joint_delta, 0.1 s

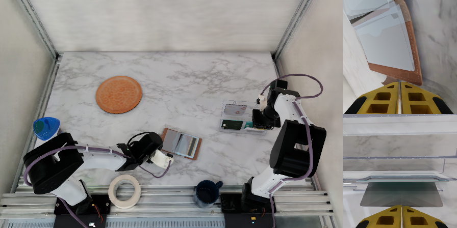R joints -15 93 64 -55 -2 -10, 288 -380 68, 9 1 -100, -12 -99 -2, 0. L joints -56 90 32 8 -18 77, 232 33 23, 58 -36 -74, -57 47 -67, 0. Camera -164 -6 944, 51 -2 -86, -1 -100 1

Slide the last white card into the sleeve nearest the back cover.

R499473506468498527513 L498532521491497496500
